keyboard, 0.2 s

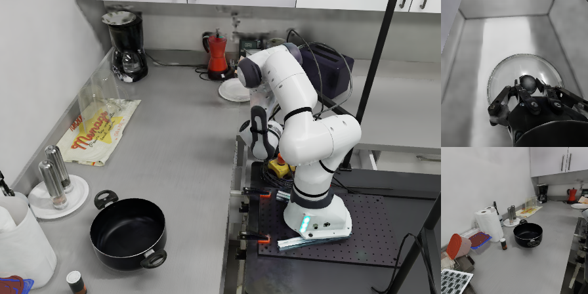R 311 1242 1269, 62 77 -12, -19 0 -98, 47. Camera 1108, 0 64 77, 100 0 0

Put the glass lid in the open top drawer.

> s1 x40
